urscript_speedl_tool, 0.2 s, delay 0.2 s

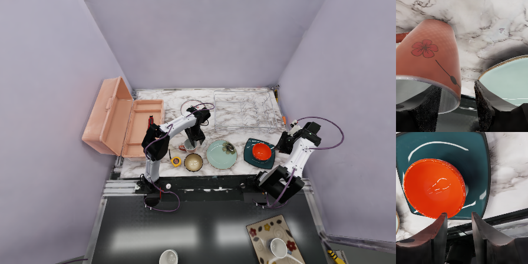R 444 804 345, -2 91 42, 91 20 -37, 28. L -11 865 406, -4 100 -4, 92 5 39, 41. Camera 950, 0 87 49, 100 0 0

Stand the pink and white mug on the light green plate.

speedl(in_tool([0.000, 0.000, 0.000, 0.00, 0.00, 0.00]), a=5) # right
rq_move(175) # right
speedl(in_tool([0.000, -0.002, 0.001, 0.00, 0.00, 0.00]), a=5) # left
rq_move(136) # left
